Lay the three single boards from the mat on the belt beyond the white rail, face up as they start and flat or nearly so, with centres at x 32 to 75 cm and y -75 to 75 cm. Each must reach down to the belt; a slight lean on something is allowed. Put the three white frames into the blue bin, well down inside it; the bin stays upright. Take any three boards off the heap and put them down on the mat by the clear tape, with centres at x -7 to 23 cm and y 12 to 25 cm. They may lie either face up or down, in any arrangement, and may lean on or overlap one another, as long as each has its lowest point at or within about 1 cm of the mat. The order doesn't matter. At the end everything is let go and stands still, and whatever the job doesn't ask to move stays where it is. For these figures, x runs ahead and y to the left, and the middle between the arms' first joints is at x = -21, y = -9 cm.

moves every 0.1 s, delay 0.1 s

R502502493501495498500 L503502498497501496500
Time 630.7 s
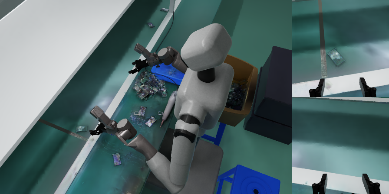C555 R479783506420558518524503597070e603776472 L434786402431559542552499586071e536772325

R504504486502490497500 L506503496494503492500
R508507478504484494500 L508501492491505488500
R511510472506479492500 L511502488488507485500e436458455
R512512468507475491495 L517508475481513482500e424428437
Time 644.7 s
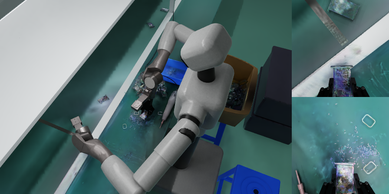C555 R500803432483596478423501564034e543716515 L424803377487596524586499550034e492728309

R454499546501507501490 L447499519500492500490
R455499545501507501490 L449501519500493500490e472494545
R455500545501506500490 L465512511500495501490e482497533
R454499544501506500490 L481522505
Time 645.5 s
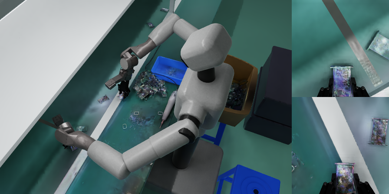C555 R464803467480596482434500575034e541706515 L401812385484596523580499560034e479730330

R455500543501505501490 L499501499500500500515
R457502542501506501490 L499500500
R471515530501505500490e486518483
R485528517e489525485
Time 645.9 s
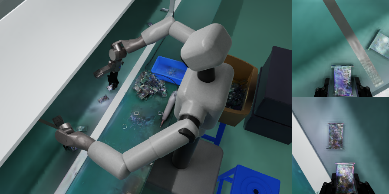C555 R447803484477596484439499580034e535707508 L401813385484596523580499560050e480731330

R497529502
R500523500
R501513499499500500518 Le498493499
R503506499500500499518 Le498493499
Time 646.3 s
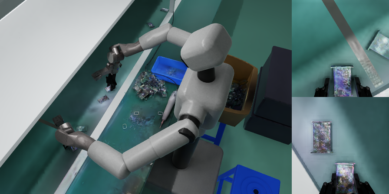C555 R444812486477596484440499580034e532713504 L401813386484596523580499560050e479730330

R502502500500500499515 L499500496
hold
hold
hold
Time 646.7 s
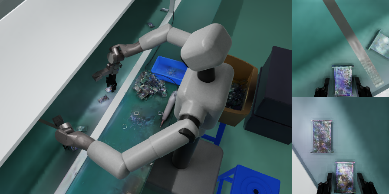C555 R444812486478596484440500580050e532714504 L401813385484596522580500560050e479729330

hold
hold
hold
hold
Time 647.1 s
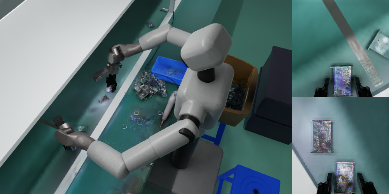C555 R444813486478596484440500580050e532714504 L401813385484596523580499560050e479729330

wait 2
R500489500 L500490500
R500478500 L500481500
R503469488500494501500 L499469501
R507467475501488501500 L499463501
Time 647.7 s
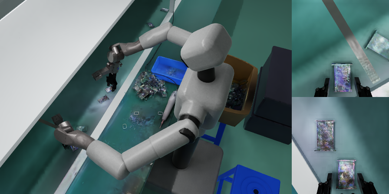C555 R445808485479596484439500579050e532711505 L401808385484596522580499560050e479727329

R515480458501480500500 L498466500
R519492449501475500500 L499473500
R523498443502473500495 L500486500
R522497442502473500495e492496488 L500495500
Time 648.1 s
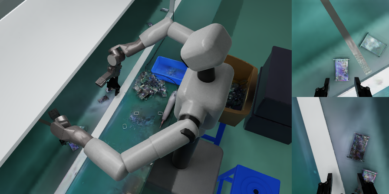C555 R452802467484597479418499558049e532705505 L401796385484596523580499560050e478722326

R522497442502473499495e489498485 Le498492500
R521499440501474499500 Le498491500
R522500440501474499500 L498500497
R522498442501473500500
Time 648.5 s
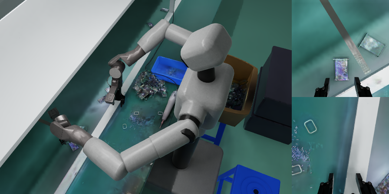C555 R461802444494597478403499522044e527703498 L401795385484596523580499560050e478719326

R520498446501475500495
R519499450502477500495
R514499462502482500500e492507480
R510498472501487500500e495510486
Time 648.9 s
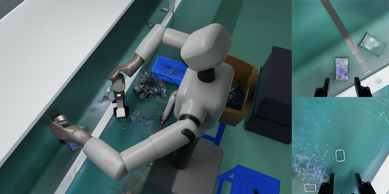C555 R469802423502598479401500487040e522702487 L401795385484596523580499560050e478719326

R505499484499495500500 Le498492500
R502499493 Le499493500
L499499497
hold
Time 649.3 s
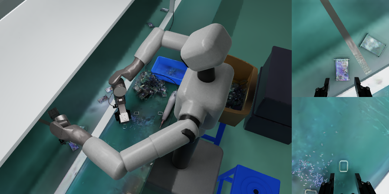C555 R472802417504598480402500479040e521704484 L401795385484596522580500559050e477718326

hold
hold
hold
hold
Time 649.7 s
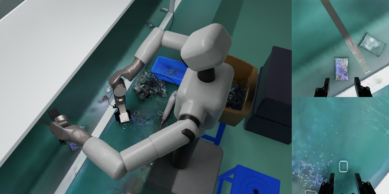C555 R472802417504598480402500479040e521704484 L401795385484596523580499560050e478718326

hold
hold
R500509499
R500517498
R503523496500501499500
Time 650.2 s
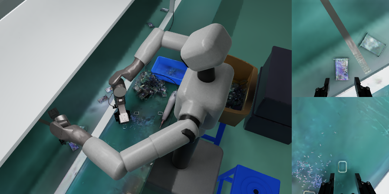C555 R471804417503598480402499480040e521706484 L401795385484596523580499560050e478718326

R503524495e500524496
R503519496e501523498
R505514494
R502509498500501499489
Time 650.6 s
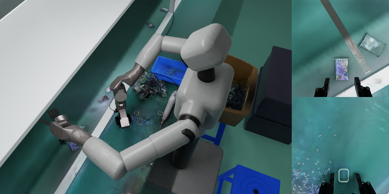C555 R472811415503598480402499480040e521713482 L401795385484596523580499560050e478718326

R500507499500500500489
R500504499500500500465
R501503500500500500470e501507502
R501501500500500500481e501506502
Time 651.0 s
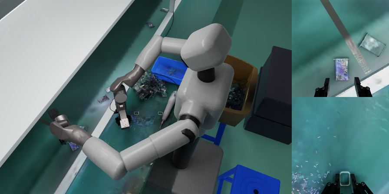C555 R471813415503598480402499481020e521714482 L401795385484596523580499560050e478718326

R503502500500500499481
R503502500500500499481
R502496501
R502490501
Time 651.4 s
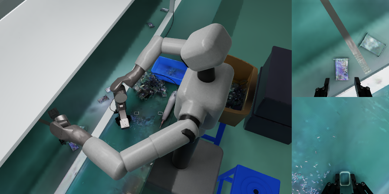C555 R472813415504598479402500481020e521715482 L401795385484596523580499560050e478718326

R499481501
R497476501
R497477500e502495507
R497479501e502498507
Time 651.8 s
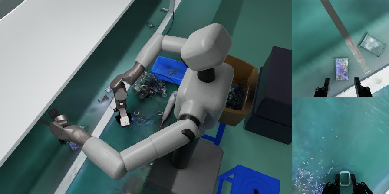C555 R472807415504598480402500481020e521712484 L401795385484596523580499560050e478718326

R498487499
R498495500
R498498501
R498498501
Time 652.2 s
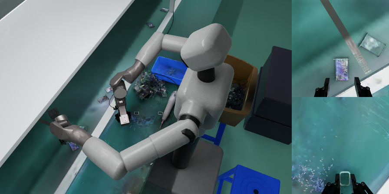C555 R472803415504598479402500481020e521711485 L401795385484596523580499560050e478718326

hold
hold
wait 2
R506497509500505500490
R511494518499510500490
